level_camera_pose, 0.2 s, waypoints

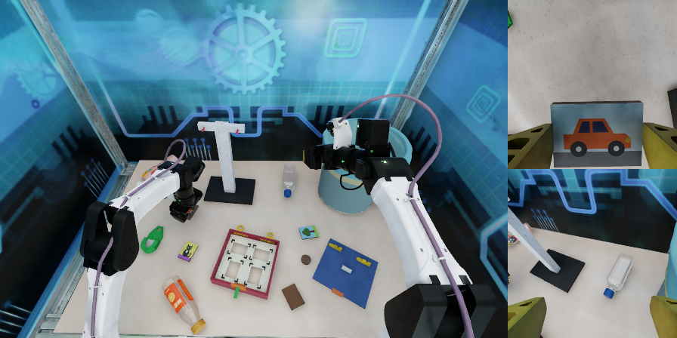R 180 469 515, -40 49 77, 91 16 37, 73. L -247 738 505, -14 98 16, 41 -9 91, 61. Camera 807, -1 72 69, 100 1 0
R545617379460549577591516537073 L438684376486598516541491591061

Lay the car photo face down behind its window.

R534620378443543570582527550074 L444677378508597525544474586020
